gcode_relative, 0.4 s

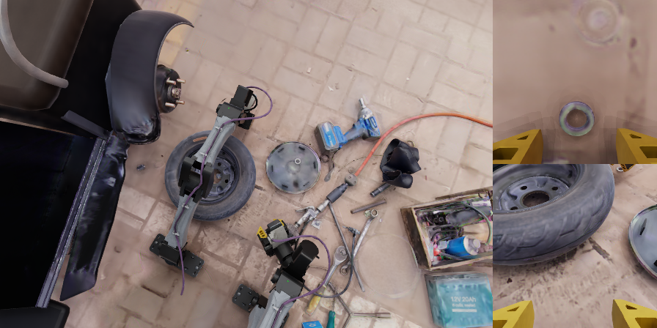R 252 -58 152, 45 75 -48, 85 -52 -2, 42. L 572 233 23, 31 3 -95, 10 -99 1, 39. Camera 197 -24 1295, 17 12 -98, 50 -86 -1

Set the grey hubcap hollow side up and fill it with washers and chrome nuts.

T1 G91 G1 X0.0 Y0.0 Z0.0 A0.0 B0.0 C0.0 S42.7
T2 G91 G1 X-0.6 Y1.5 Z-20.7 A0.2 B0.0 C0.0 S40.2
